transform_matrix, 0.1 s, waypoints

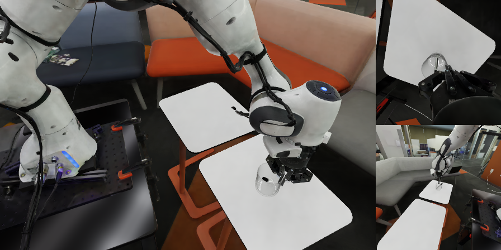R 591 -285 84, 1 0 -100, 53 -85 0, 4. Camera 221 -540 703, 21 68 -70, 94 -34 -5
matrix: 0.851 0.525 0.006 0.591 0.525 -0.851 -0.001 -0.285 0.005 0.004 -1.000 0.084; gripper: 0.004

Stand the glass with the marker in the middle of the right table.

matrix: 0.842 0.539 0.000 0.590 0.539 -0.842 -0.001 -0.283 0.000 0.001 -1.000 0.084; gripper: 0.000
